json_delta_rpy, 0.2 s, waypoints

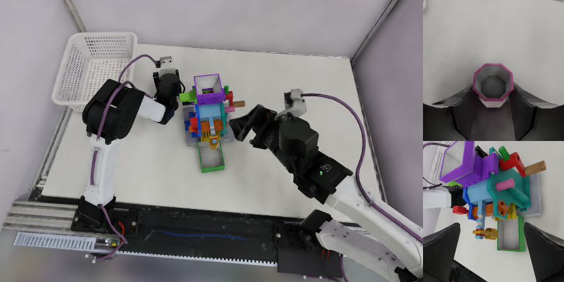R 248 -88 229, 83 47 -31, 21 -77 -60, 85. L 545 196 23, 93 24 -27, 26 -97 2, 40. Camera -122 -14 829, 46 2 -89, 7 -100 1

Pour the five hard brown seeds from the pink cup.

{"right": {"position": {"x": 0.1, "y": 0.0, "z": 0.0}, "rotation": {"roll": 0.0, "pitch": -0.1, "yaw": 0.0}}, "left": {"position": {"x": -5.5, "y": 1.9, "z": -5.3}, "rotation": {"roll": 1.3, "pitch": -0.7, "yaw": 1.0}, "grip": 0.70}}
